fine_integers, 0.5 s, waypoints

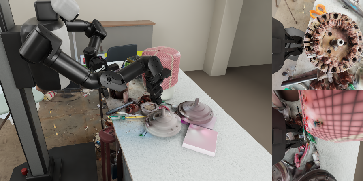R 583 -52 19, 23 32 -92, 51 -84 -17, 20. L 282 99 13, 17 5 -98, 34 -94 1, 9. Camera 197 -1088 720, 21 85 -49, 97 -23 2
58332,-5205,1933,-27558,-7245,-4494,1995,28153,9881,1299,-30589,-5353,-2766,859

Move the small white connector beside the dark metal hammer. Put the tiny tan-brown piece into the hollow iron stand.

58046,-5548,3933,-27543,-7211,-4449,0,28004,10121,2499,-30506,-5384,-2650,0
